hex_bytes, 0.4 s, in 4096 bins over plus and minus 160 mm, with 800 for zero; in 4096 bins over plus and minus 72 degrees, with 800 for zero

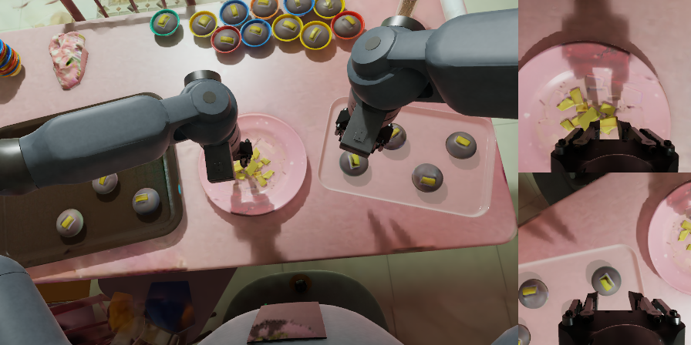R 107 747 246, -1 100 0, -91 0 41, 42. L -139 845 240, 0 100 -1, -99 0 -14, 25. Camera 876, -10 96 26, 99 11 0

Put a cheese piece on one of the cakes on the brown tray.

80080080080080080098C6BE9C34FA8017F96A3CB7
